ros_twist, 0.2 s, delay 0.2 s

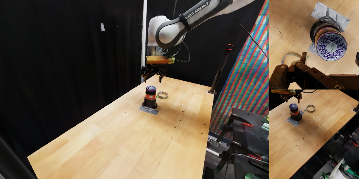R 665 103 172, -2 -1 -100, 76 65 -2, 88. Camera 363 662 460, 55 -69 -48, -78 -63 1

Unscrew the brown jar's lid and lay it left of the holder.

twist: {linear: {x: 0.000, y: 0.000, z: 0.000}, angular: {x: 0.00, y: 0.00, z: 0.00}}
gripper: {position: 0.088}
